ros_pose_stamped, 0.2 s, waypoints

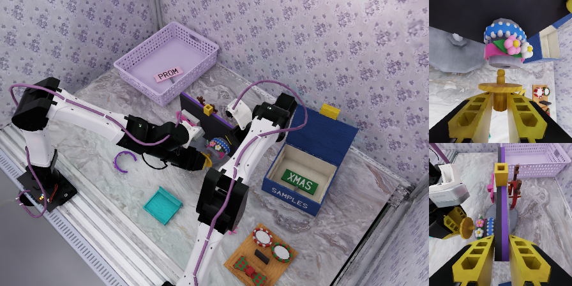R 441 -90 177, -1 72 -69, 100 0 -1, 18. L 329 -57 102, 54 -42 -73, 5 -85 52, 18. Camera -68 -481 1057, 42 38 -82, 67 -74 -1
right_pose: {position: {x: 0.4414, y: -0.0902, z: 0.1765}, orientation: {x: -0.650, y: -0.651, z: -0.275, w: 0.281}}
right_gripper: {position: 0.0184}
left_pose: {position: {x: 0.3287, y: -0.0571, z: 0.1021}, orientation: {x: 0.925, y: 0.098, z: 0.267, w: 0.254}}
left_gripper: {position: 0.0177}

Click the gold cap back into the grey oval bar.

right_pose: {position: {x: 0.4415, y: -0.0902, z: 0.1756}, orientation: {x: -0.649, y: -0.651, z: -0.277, w: 0.281}}
right_gripper: {position: 0.0179}
left_pose: {position: {x: 0.3433, y: -0.0610, z: 0.1037}, orientation: {x: 0.927, y: 0.084, z: 0.261, w: 0.256}}
left_gripper: {position: 0.0000}
